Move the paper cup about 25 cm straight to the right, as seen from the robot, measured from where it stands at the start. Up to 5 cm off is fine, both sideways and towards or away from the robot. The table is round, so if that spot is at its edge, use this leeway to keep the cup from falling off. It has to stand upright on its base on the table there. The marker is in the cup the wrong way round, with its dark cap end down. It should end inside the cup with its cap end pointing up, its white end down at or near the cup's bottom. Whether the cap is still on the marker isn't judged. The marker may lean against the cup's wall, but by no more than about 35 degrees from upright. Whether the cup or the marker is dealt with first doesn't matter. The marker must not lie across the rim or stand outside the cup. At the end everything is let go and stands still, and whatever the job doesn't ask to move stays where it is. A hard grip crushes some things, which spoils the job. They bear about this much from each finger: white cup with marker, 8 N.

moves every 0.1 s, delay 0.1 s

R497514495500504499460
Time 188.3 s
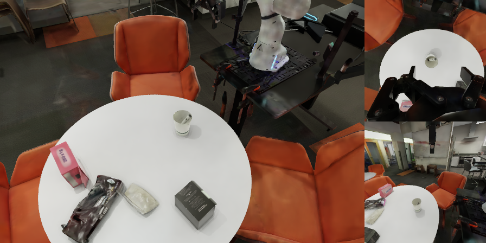C550 R521620475498600501573502432088e620539543

R495528491501508498460
R492538487501511498460
R490545483500513497460
R490548480500515497464
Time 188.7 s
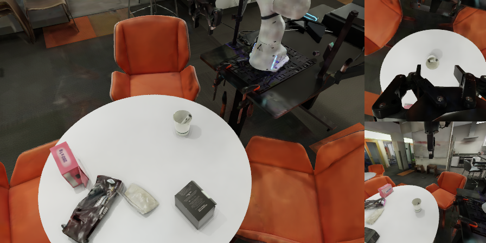C550 R520627474500600502569502428063e617538540

R490545480500515497473
R490545480500515498482
R490545481500515498491
R490543482499515498500
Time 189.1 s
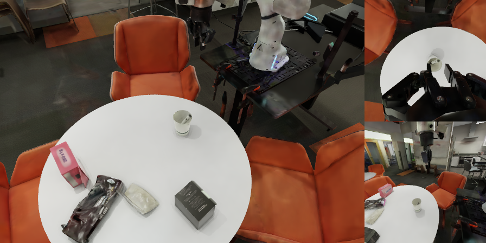C550 R517642468503600504557501418032e608538533

R490544482499515497500
R490544482499516497500
R489543482500515497500
R488543481500515497500
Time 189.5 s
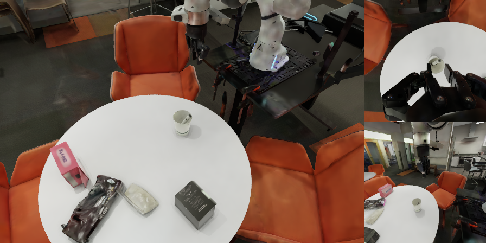C550 R515656464506600504546500411032e599539526

R487544479500515497500
R486542479500515497500
R485543478500516497500
R485544478499516497500
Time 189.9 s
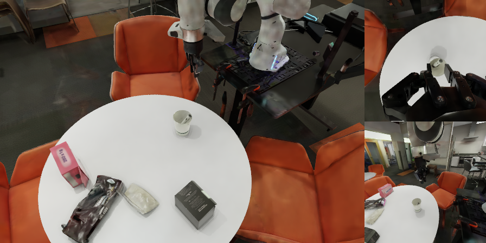C550 R513669461510599504533500406032e590541519

R485542478499515497500
R486543478500515497500
R486544477500516497500
R486543477500515497500
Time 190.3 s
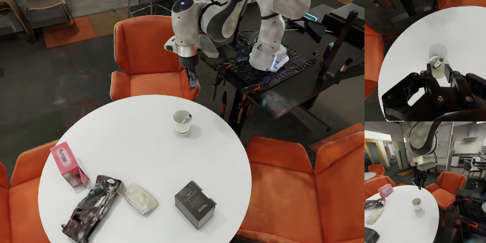C550 R511681456513599503520500402032e581546511

R487541478499514497500
R488536480499512498500
R489529482499511498500
R490523483500509499500
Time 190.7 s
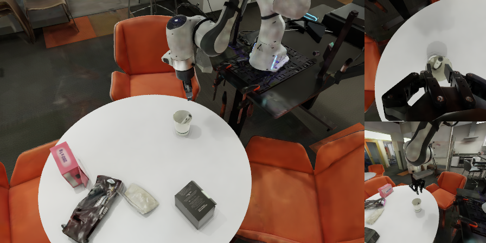C550 R508693453516599502509501400032e573552505

R491518484499508499500
R493513486499507499500
R494511488499506499500
R495510489499505499500
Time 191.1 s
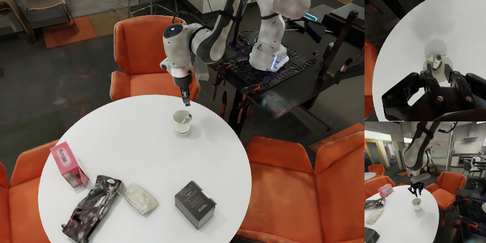C550 R507697451517599502504501400032e570555503

R495510489499505500500
R496510489499505500500
R496510489499505500500
R497507490499504499500
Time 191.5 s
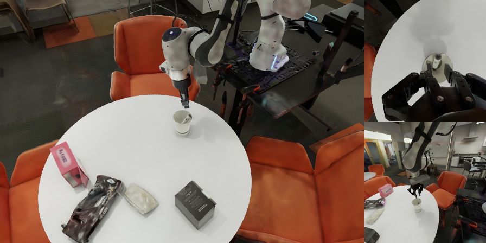C550 R506700450517599501501501400032e568557501

R497505491499504500500
R497502492499503500500
R497501493499503500500
R497500493
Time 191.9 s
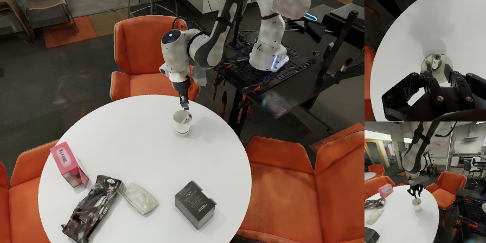C550 R506701449517598501500501400032e567558500

R498501494
R498501495
R499501496
R499501498
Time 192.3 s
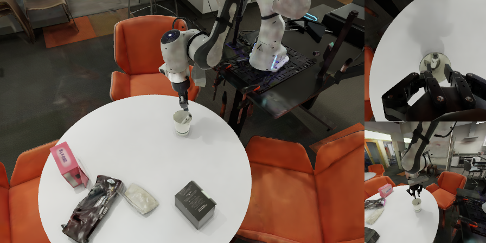C550 R505701448517598500498501400032e567558500

hold
hold
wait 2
R499514500500497500500
R497529499500495500500
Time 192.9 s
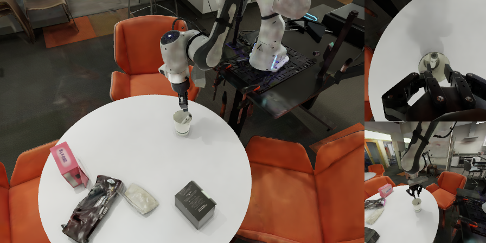C550 R505702447517598500497501400032e566559499

R497533499500494500500
R497537499500493500500
R496535499499493500500
R496530499499494500500
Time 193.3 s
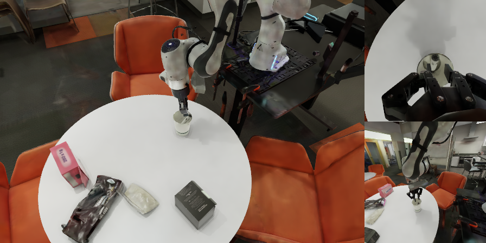C550 R505710447517598501500501400032e563563497

R496520500499495500500
R498516500499496500500
R499513500499496500500
R500512500499496499500
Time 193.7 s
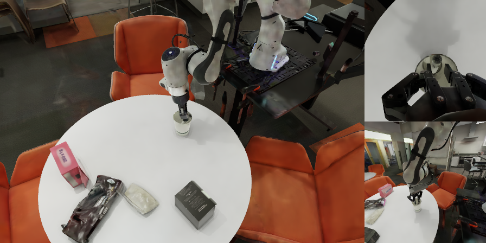C550 R505718447517599501502501400032e560568494

R500511501499496499500
R499511501499497499500
R499507501499497500500
R499507501499497500500
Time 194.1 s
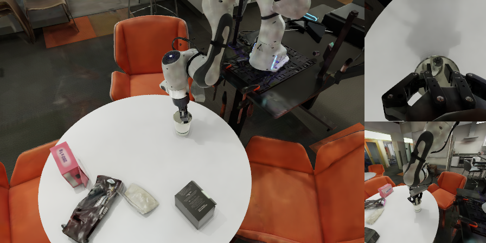C550 R506721447517598501502501400032e559569493

R500507501499497500500
R500507501499497500500
R500505501499497499500
R499503501499497499500
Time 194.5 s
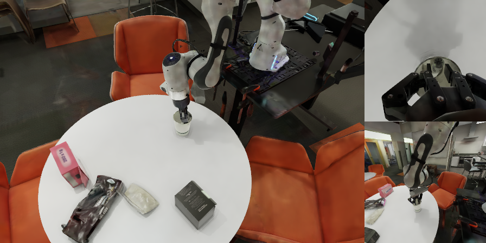C550 R506723447517599501502501400032e558571493

R499501501499497499500
R499500501499497500500
R499500501499497499500
hold
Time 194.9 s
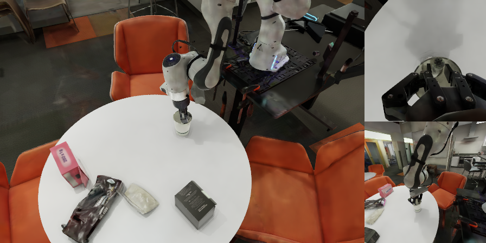C550 R506723447517599501503501400032e558571492

hold
hold
hold
hold
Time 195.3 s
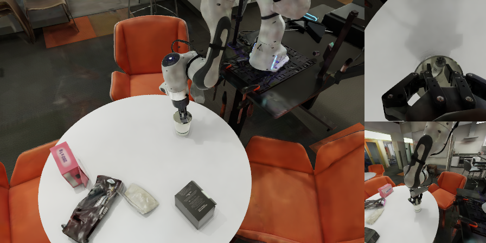C550 R505723447517598501505500400032e557571493

hold
hold
hold
hold
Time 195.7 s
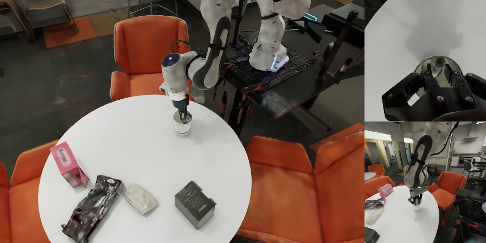C550 R505723447517598501505500400032e557571493

hold
R501499501500500500469
R501499501500500500469
R501499501500500500471
R501500501500500500481
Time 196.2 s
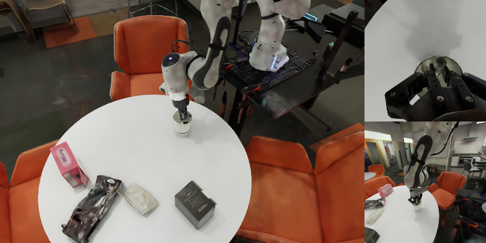C550 R505723447517598501505500400019e557571493

R501500501501500500483
R501500501501500500483
R501499501500500500483
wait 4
R502485501
R503470501
R503449501
R504433502
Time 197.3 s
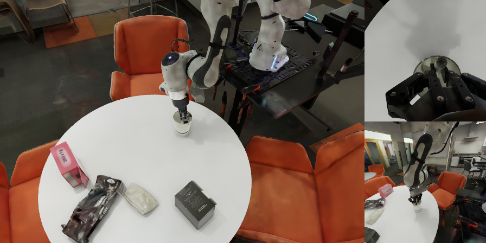C550 R505721446518598501505500400018e558569494

R506424502501501502490
R509423503501502503490
R513440496502504508490
R517459490503507513490
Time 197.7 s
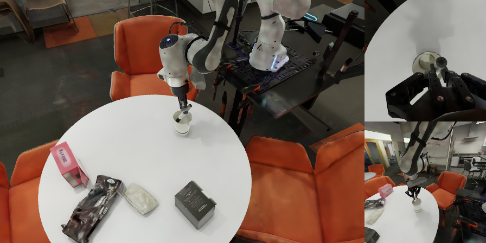C550 R505701444518598499505498400018e566560498

R521482480505509519490
R522498472505510523490
R521507466504511526490
R520509463502512527490
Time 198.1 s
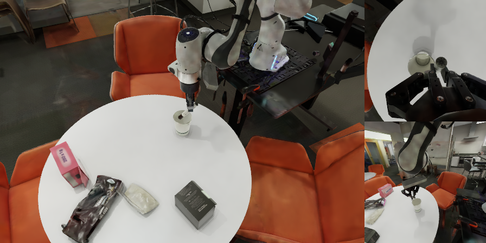C550 R511694437503600503497503400018e576554498

R517508462501512527490
R514508460500512527490
R513511459500511527490
R512513457500511527490
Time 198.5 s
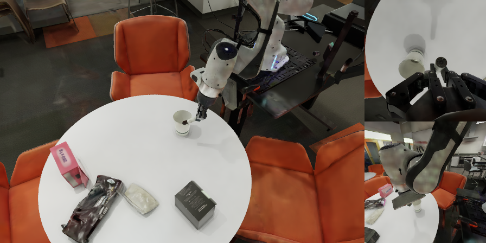C550 R518696426478597509485505401018e586555489

R509522457500510525490
R506529456501509524490
R500529464501506520490
R497533468503506519490
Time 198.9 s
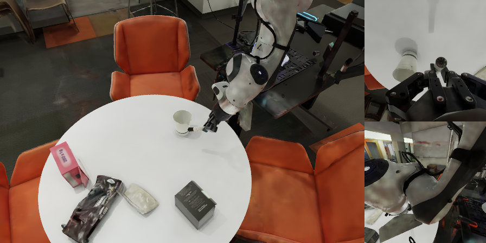C550 R525702416460590514473503404018e597562477

R495536471504505518490
R496538470504506518490
R495529474503503515490
R496531473503503515490
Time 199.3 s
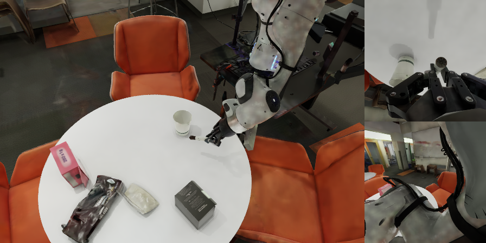C550 R527712410449583521466503406018e604574466

R497533472503504516490
R499536470503505517490
R499530473502503514490
R501533474502502513490
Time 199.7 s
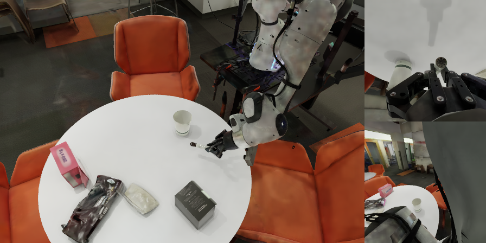C550 R528721405441575528461503408018e609587458

R501533476502503511490
R500532477501503510490
R500528479500502509490
R500526482500501506490
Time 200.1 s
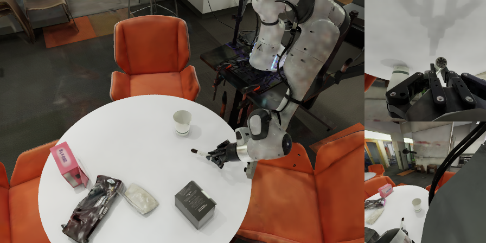C550 R529731401434568533458503409018e612601454

R500523486499501505490
R500520488499501503490
R501517490
R501516491
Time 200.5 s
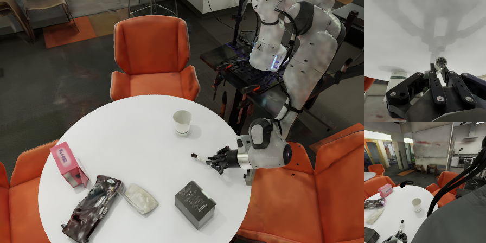C550 R529736399432565534457502410018e612608452

R501513492
R501513492
R500514493
R500514493
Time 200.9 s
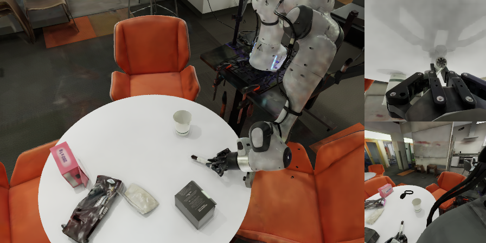C550 R529738399432565534457502410018e612611452

R501512494
R501509494
R502507494
R502506494
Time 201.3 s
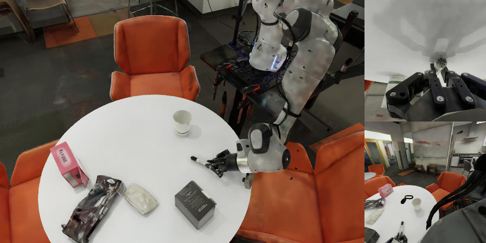C550 R529740398432565534457502410018e612613452

R502506494
R502505496
R501504497
R500502499
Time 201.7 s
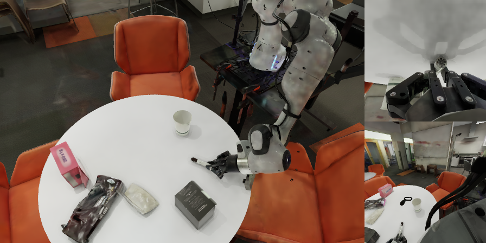C550 R529741397432565533457501410018e612614452

hold
hold
hold
hold
R500501500500499501527
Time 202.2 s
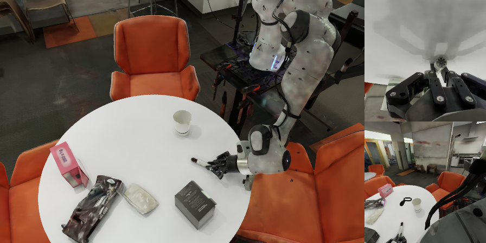C550 R529741397432565533456500410018e611614452

R500501500500499501527
R500501500500499501527
R500501499500499501519
R500500499500499500510
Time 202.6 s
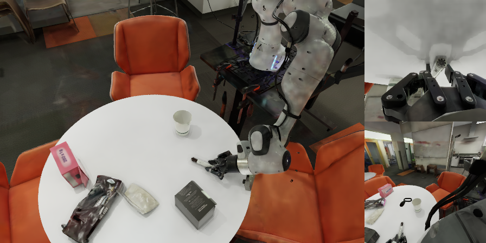C550 R529741397432565534456501410038e611614452

hold
hold
hold
hold
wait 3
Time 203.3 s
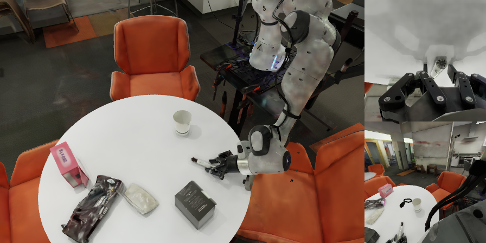C550 R529741397432565533457501410044e611614452

hold
R499488500497500495500
R498477501495500490500
R494472504493500484500
R492469511493501480500
R492472516492501476500
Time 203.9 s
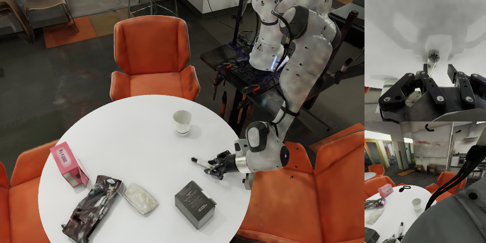C550 R526737394436572527459498409045e607608453

R494477519491502473500
R497480521491502472500
R498482520490501471500
R499483519490500472500
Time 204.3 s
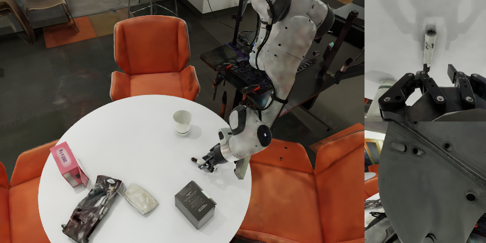C550 R521733396452586521457498410045e595596456

R500483518490500472500
R500485517490500473500
R501487515490500473500
R501490514489500474500
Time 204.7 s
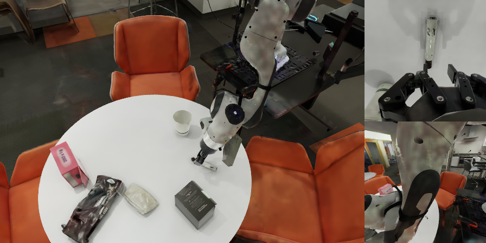C550 R517730399476596511457499410045e579588465

R501493513489499474500
R500495513489499474500
R500497513489499474500
R501497512491499475500
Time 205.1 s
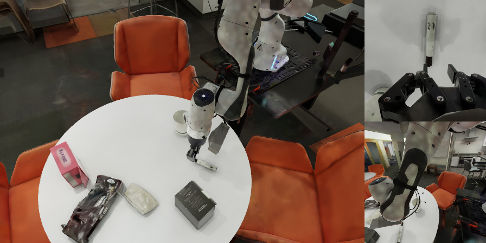C550 R513729402499600498457498410045e563586475

R502499509492499476500
R504501505494499480500
R506504501494499481500
R507505500494499482500
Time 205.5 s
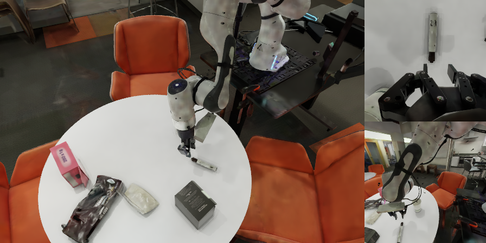C550 R510727405518598490456498410045e552587485

R507505500494499482500
R505505500495499484500
R505504500495499485500
R507504499497499488500
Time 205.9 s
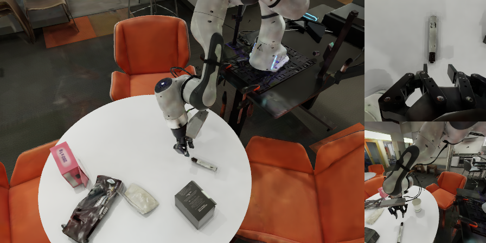C550 R509727406530594484456499410045e547591490

R510503498498499491500
R512503497499499493500
R514502497499499494500
R514501498500499494500
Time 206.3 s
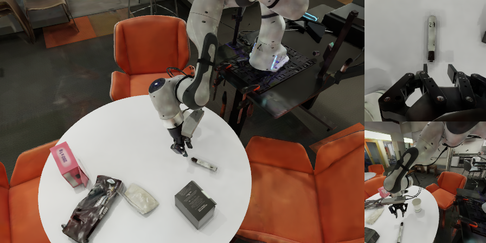C550 R507728406534592482456498410045e544594491

R512501500500499495500
R509502501500499496500
R505502500
R503502500
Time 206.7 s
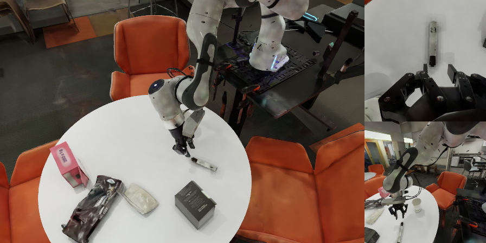C550 R510728406538591482457500410045e544594491

hold
hold
hold
R499500502
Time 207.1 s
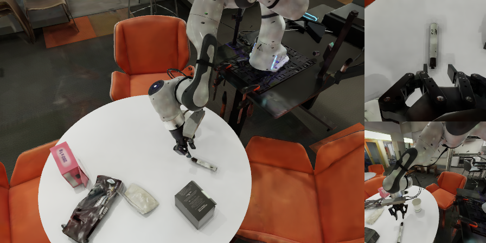C550 R511728405539590482457500410045e544595491

R498500502
R498500502
R499500502
hold
hold
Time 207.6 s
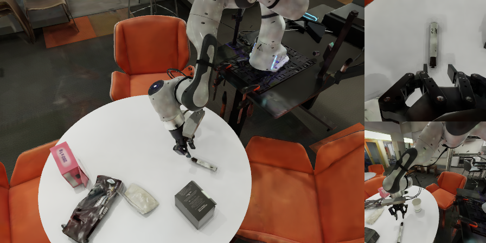C550 R511728406538591482457500410045e544595490

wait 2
R507509498500501500500
R512517496500502500500
R516523494500503500500
R514524494500503501500
R510524495500504502500
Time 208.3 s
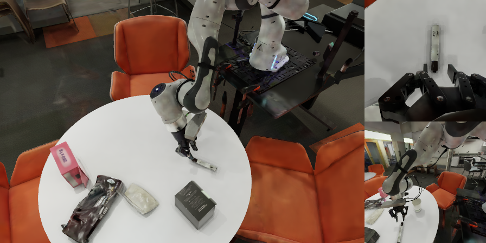C550 R514731405540590482457501410045e545596489

R505521496500504502500
R502518497500504502500
R501516497499504502500
R500514496499504502500
